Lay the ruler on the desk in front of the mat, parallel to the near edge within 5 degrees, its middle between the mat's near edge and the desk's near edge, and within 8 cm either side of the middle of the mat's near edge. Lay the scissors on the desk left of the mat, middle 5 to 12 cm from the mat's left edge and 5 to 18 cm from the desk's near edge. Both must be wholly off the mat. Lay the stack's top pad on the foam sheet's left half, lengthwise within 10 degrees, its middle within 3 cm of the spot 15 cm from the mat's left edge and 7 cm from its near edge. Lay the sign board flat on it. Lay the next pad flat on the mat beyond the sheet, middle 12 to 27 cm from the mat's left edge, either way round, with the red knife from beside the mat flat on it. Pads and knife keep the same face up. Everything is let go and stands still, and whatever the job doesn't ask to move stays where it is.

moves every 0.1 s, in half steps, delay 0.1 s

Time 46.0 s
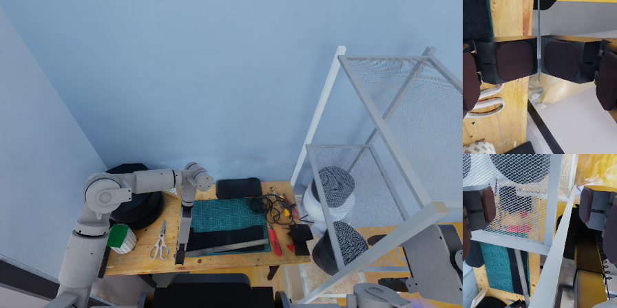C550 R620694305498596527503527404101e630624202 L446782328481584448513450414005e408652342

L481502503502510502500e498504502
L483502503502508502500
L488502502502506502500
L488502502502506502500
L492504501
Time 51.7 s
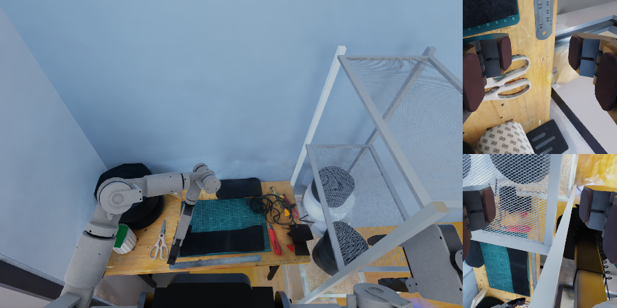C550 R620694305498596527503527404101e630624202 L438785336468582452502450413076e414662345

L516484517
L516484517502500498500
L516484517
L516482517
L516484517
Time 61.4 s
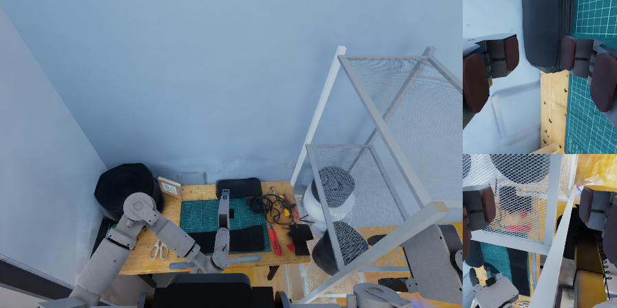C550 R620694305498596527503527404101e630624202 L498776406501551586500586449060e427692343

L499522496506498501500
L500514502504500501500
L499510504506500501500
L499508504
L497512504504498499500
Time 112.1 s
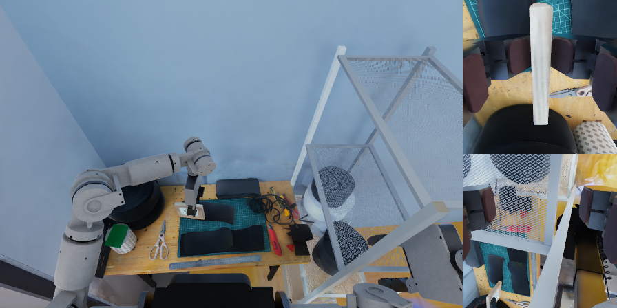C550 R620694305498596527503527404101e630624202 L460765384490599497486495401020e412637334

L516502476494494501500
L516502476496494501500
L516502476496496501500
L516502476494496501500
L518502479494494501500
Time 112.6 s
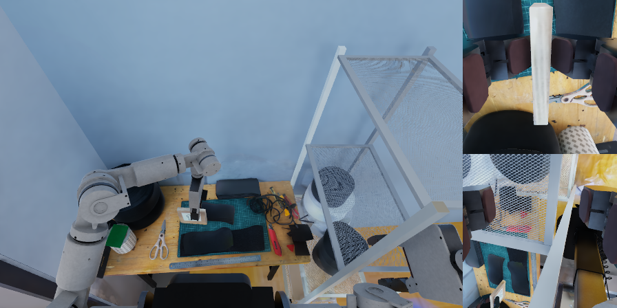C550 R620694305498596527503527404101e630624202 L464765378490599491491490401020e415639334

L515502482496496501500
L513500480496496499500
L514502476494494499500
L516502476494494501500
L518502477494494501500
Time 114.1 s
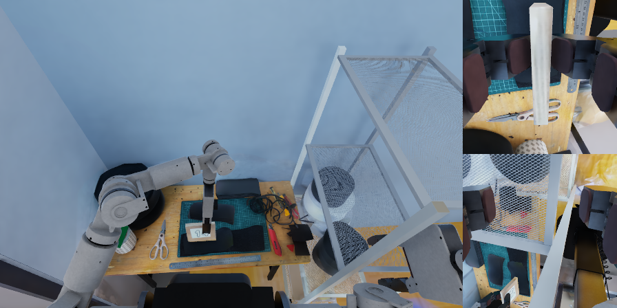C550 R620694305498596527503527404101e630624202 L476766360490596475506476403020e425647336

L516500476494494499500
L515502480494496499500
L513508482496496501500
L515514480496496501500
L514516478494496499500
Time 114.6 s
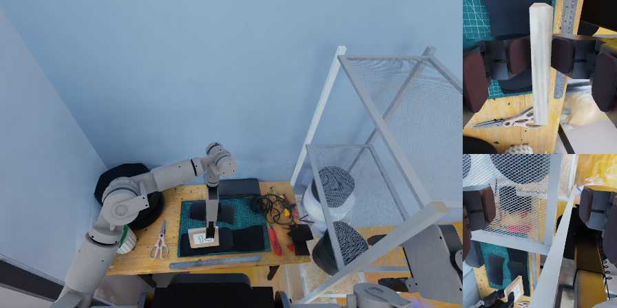C550 R620694305498596527503527404101e630624202 L480767355491595471510472405020e426651337

L514516478494496499500
L508508489
L503514496
L500524500
L500520498
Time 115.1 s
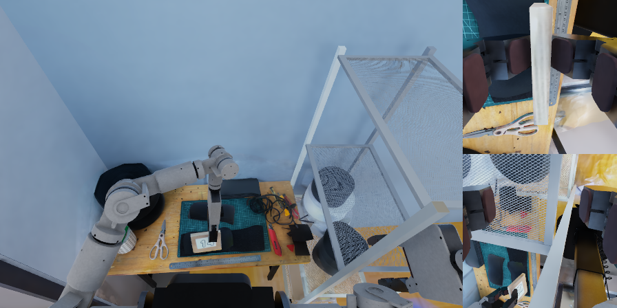C550 R620694305498596527503527404101e630624202 L482771351492594468512469406020e426656339

L499516506498500500506
L497518516498500500506
L500518514496500499500
L499514516498498498500
L501514518499498494500
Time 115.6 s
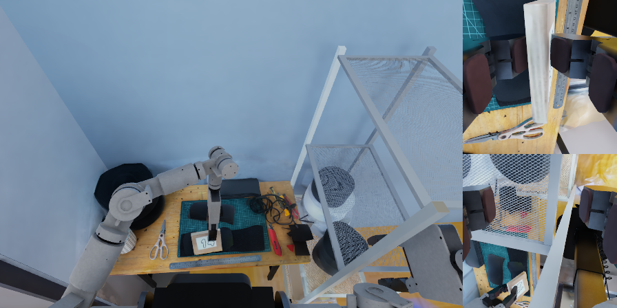C550 R620694305498596527503527404101e630624202 L481775355492594467512468406024e426664341

L496512522e498490498
L496514522501498496507e503486494
L496516524501496494507e494486497
L492516523
L495520519501498496510
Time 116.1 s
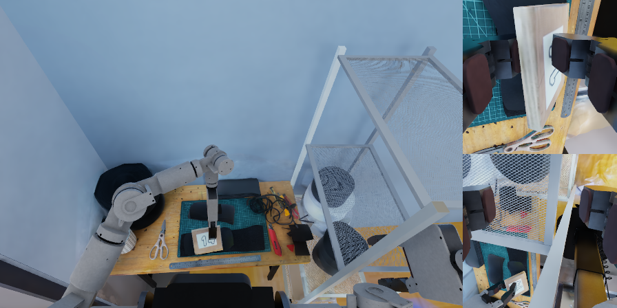C550 R620694305498596527503527404101e630624202 L481779359497594466512466407030e425665342

L499522516501498494510
L498520512501498494500
L499522508501498494520
L497528504501498494519e477490504
L498518500501498496506e488490502
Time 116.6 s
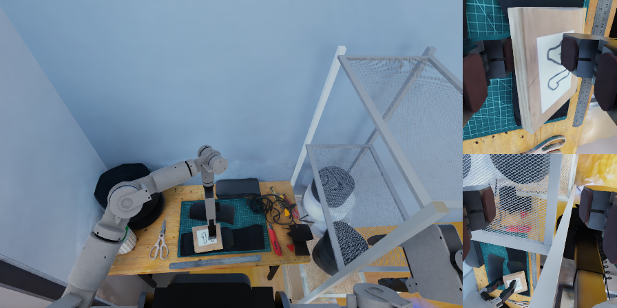C550 R620694305498596527503527404101e630624202 L482785363503594467512467406054e421666344

L495514505500500500506
L496520510500500500511
L499516520
L496512524
L498508522
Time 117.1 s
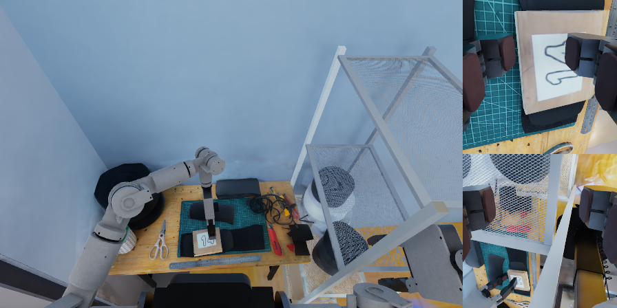C550 R620694305498596527503527404101e630624202 L480789366504595468513467406064e420668344

L499502520
L496498522
L499500516
L501490504
L500476500
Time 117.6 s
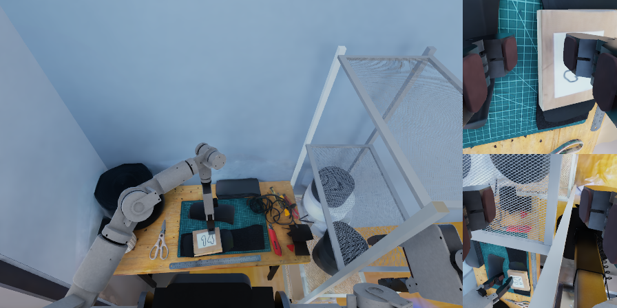C550 R620694305498596527503527404101e630624202 L479789372504595468513468406063e424674344

L500482500
L500484500
L500476500
L500472502e505496497
L502472502
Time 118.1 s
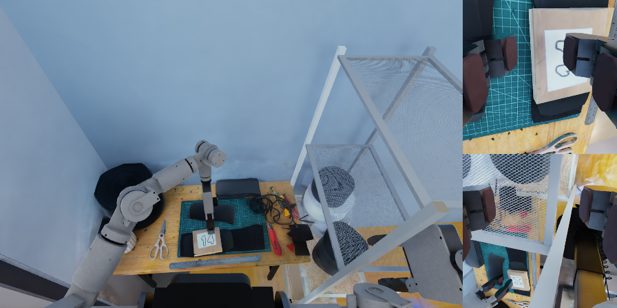C550 R620694305498596527503527404101e630624202 L479784371504594467512467406063e425672344

L502472500
L500478500
L500488500
hold
hold
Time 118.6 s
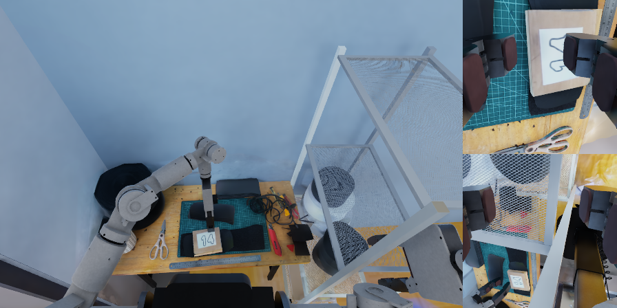C550 R620694305498596527503527404101e630624202 L479779371504594467512467406063e425670343

hold
L506502499e504508501
L521504495499500496500e502506500
L543506487498500488500e494498501
L562508480497498483500e487492504
L575506474495496481500e489496502
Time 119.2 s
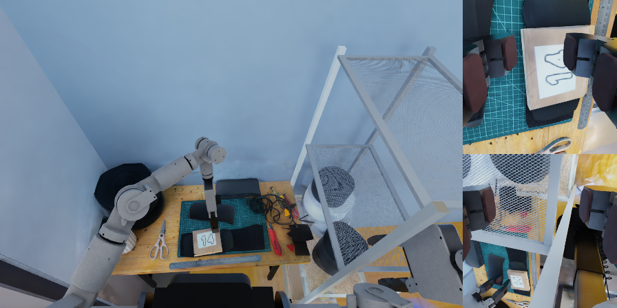C550 R620694305498596527503527404101e630624202 L487780369510594466510465407063e424670344

L595504467494494477500e488494502
L606496456490492472500e483490503
L615488452489488470500e479488505
L622478449487484469500e477488504
L624466445483480469500e475488504
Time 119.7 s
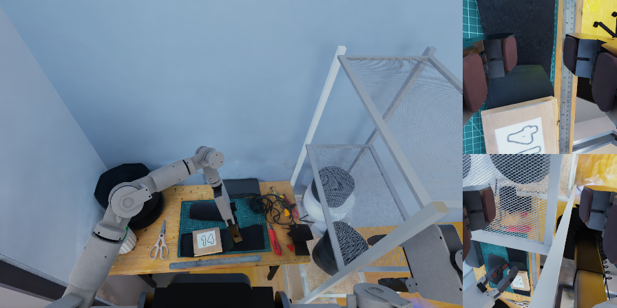C550 R620694305498596527503527404101e630624202 L515779358536585461509455411063e419668345

L624456447481476469500e473486504
L619446454479472470500e471484503
L611440463478468472500e469484503
L599438478476464474500e467484503
L585440489473462477500e467486503
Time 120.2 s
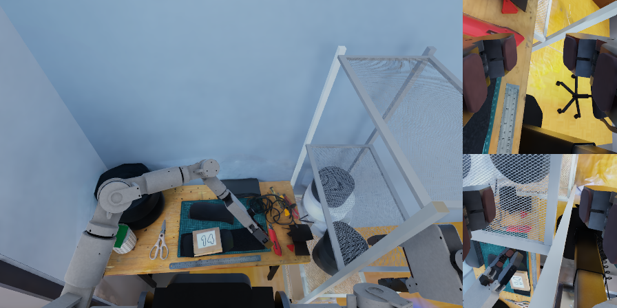C550 R620694305498596527503527404101e630624202 L548765347568562461516436425063e412664346

L570448505473458481500e469486501
L551460520472456487500e467484501
L529476533471454491500e467486501
L512492540470454495500e467486501
L493512545471454501500e470486499
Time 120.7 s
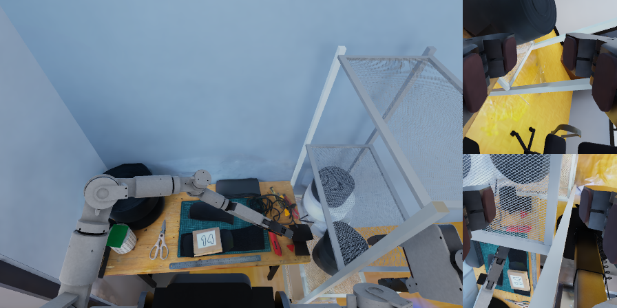C550 R620694305498596527503527404101e630624202 L564754351588543480531416455063e403660346

L476526549473454504500e470486499
L458540546476456508500e470486497
L445554542478460511500e472488497
L436556532480464511500e476490498
L431562527480466513500e478490496
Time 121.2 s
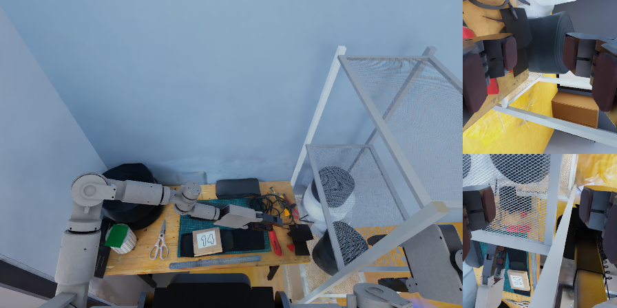C550 R620694305498596527503527404101e630624202 L554764364587548507548413492063e396657346

L430558519486472514500e482490497
L435550512488478512500e485490495
L444542507490482511500e488494498
L459532505494486509500e492496499
L475518502497492506500e496498499
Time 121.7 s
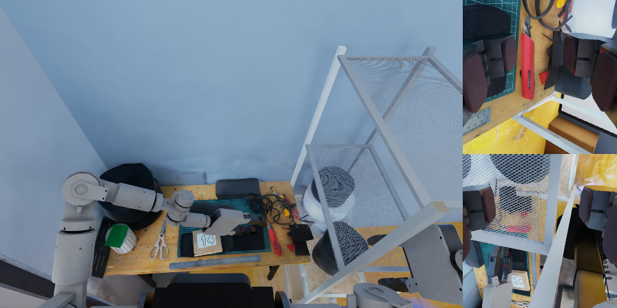C550 R620694305498596527503527404101e630624202 L537778368578559520557419515063e392655345

L492506499e498500500
hold
hold
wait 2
L509500508
L518500513500496500500
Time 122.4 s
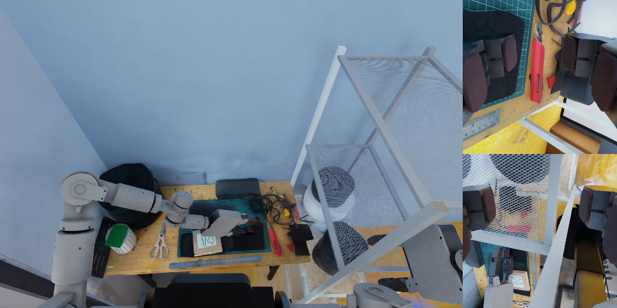C550 R620694305498596527503527404101e630624202 L535780369577561521558421517063e392655345

L524500516500494500500
L524500514500494500500
L524500514
L524500514500496500500
L524500516500494500500
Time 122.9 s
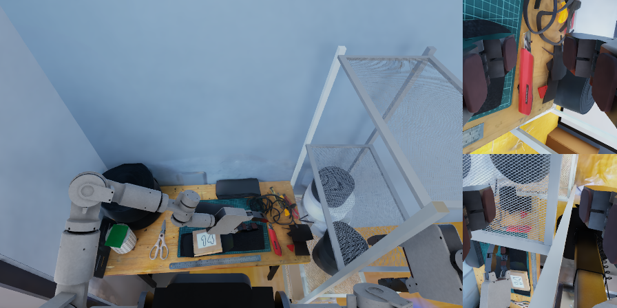C550 R620694305498596527503527404101e630624202 L541779373576561525558420519063e397655345

L524500514
L524502514500496500500
L524502516500494500500e518514503
L524502514498494500500e518514503
L524502514498494500500
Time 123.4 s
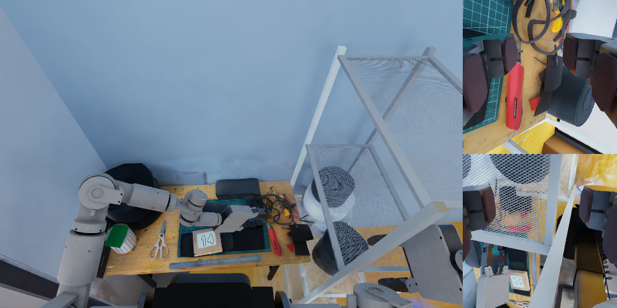C550 R620694305498596527503527404101e630624202 L546779378574561529557421522063e404657345

L524502516500496500500
L524502516500496500500
L524502514500494500500
L518500511
L513512506
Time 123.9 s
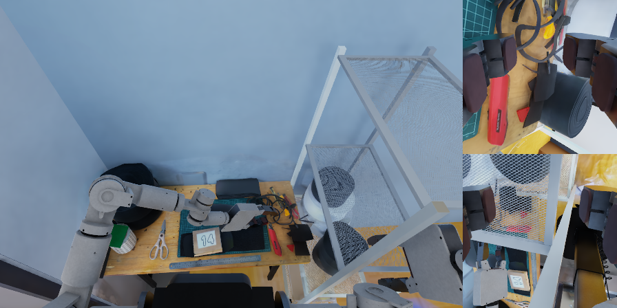C550 R620694305498596527503527404101e630624202 L553779382573561532556421524063e410659345

L510524504500498500500
L510528502e500542512
L508522499
L510514489
L511508480
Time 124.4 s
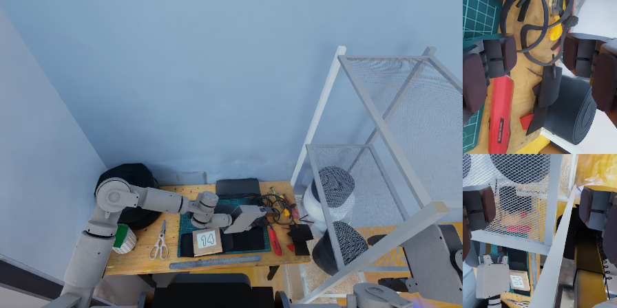C550 R620694305498596527503527404101e630624202 L555785382572561532556421525063e412665346

L509504481
L509502479
L510500475
L509500479
L509500481
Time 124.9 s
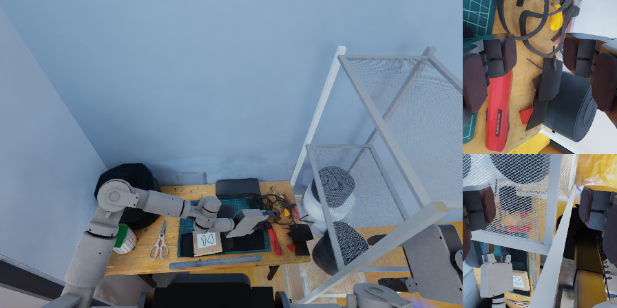C550 R620694305498596527503527404101e630624202 L558785378572561533555421525063e412668347

L510500477
L509500479
L509500479
L512500476
L509502479
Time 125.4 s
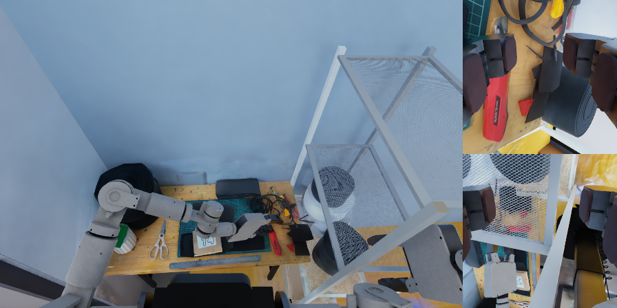C550 R620694305498596527503527404101e630624202 L560785373572561533555421525063e414670347

L509502479
L510500477
L509500481e517496495
L509500481e519494495
L510500477
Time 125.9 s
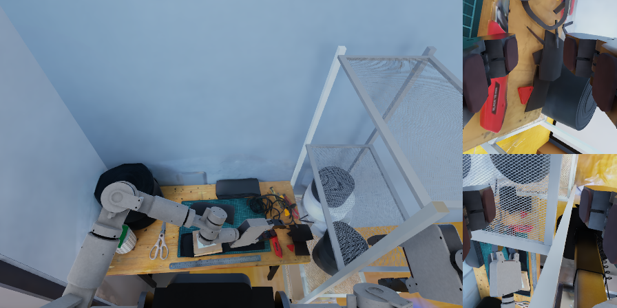C550 R620694305498596527503527404101e630624202 L563785367573561532555421526062e416672346

L509500479
L507502481
L507502481
L509500483
L506500487
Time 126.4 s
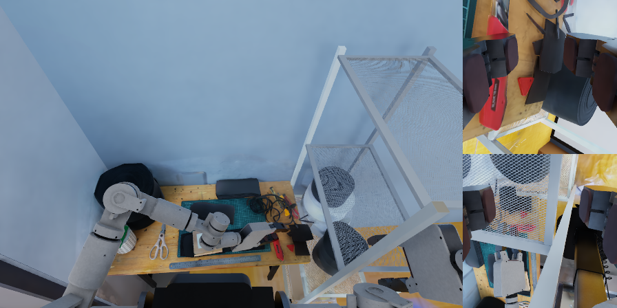C550 R620694305498596527503527404101e630624202 L564785363572561533555421525063e419671345

L501494496
L497488506e505480495
L497480508e505470493
L499472506
L499470504
